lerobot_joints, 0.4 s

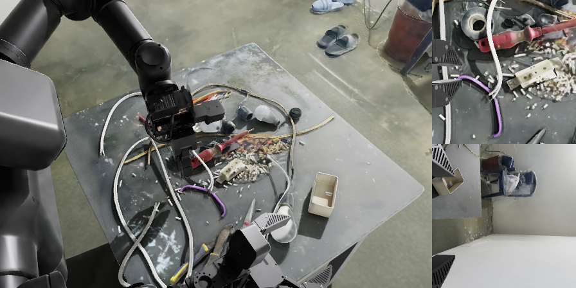R joints 7 -6 -11 -160 -18 73 3, 476 -225 232, 94 16 -29, 16 -99 -2, 108. L joints 71 129 60 -126 168 17 69, 340 126 72, 0 0 -100, -4 -100 0, 21. Camera 183 -428 897, 26 57 -78, 92 -40 1
{"right_j1.pos": 7.3, "right_j2.pos": -6.3, "right_j3.pos": -10.9, "right_j4.pos": -159.7, "right_j5.pos": -17.6, "right_j6.pos": 73.4, "right_j7.pos": 3.1, "right_grip.pos": 100, "left_j1.pos": 71.2, "left_j2.pos": 128.7, "left_j3.pos": 60.3, "left_j4.pos": -125.8, "left_j5.pos": 168.2, "left_j6.pos": 16.5, "left_j7.pos": 68.7, "left_grip.pos": 20}

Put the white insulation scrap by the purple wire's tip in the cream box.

{"right_j1.pos": 7.3, "right_j2.pos": -6.3, "right_j3.pos": -10.9, "right_j4.pos": -159.7, "right_j5.pos": -17.6, "right_j6.pos": 73.4, "right_j7.pos": 3.1, "right_grip.pos": 100, "left_j1.pos": 72.5, "left_j2.pos": 127.8, "left_j3.pos": 58.5, "left_j4.pos": -123.7, "left_j5.pos": 164.8, "left_j6.pos": 19.5, "left_j7.pos": 66.5, "left_grip.pos": 10}
